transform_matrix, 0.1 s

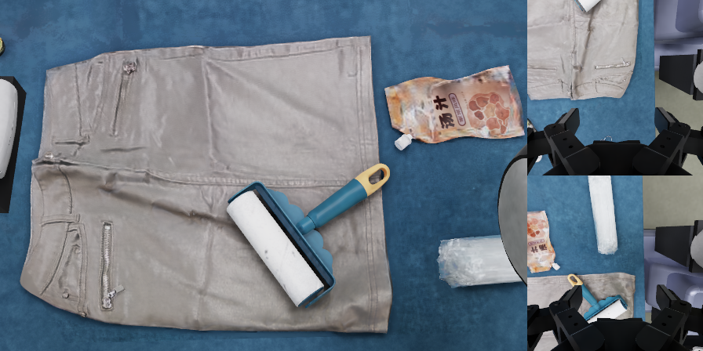R 319 -247 299, -4 2 -100, -100 1 5, 85. L 327 246 315, 0 -1 -100, -100 2 0, 85. Camera 152 0 869, 34 0 -94, -1 -100 0
right matrix: -0.016 -0.999 -0.045 0.319 -1.000 0.015 0.020 -0.247 -0.019 0.045 -0.999 0.299; gripper: 0.085
left matrix: -0.018 -1.000 0.000 0.327 -1.000 0.018 -0.009 0.246 0.009 0.000 -1.000 0.315; gripper: 0.085

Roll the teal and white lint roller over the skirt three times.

right matrix: 0.038 -0.998 -0.056 0.329 -0.998 -0.041 0.051 -0.236 -0.053 0.054 -0.997 0.289
